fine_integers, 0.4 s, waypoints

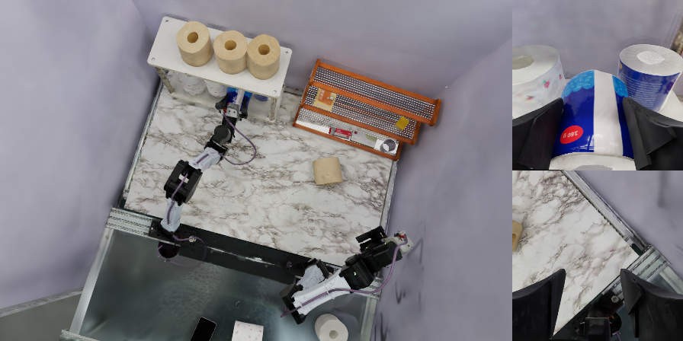R 162 -456 299, 50 -48 -72, -69 -72 0, 69. L 607 171 169, 99 1 13, 1 -100 -1, 73. Camera 98 -43 1522, 17 4 -98, 25 -97 0
16171,-45610,29868,24907,-10000,9989,6863,60734,17111,16874,-20630,16,-23539,7311

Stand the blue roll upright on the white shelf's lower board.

16207,-45535,29826,24962,-9838,9959,6746,60928,17161,14074,-20979,63,-23443,8935
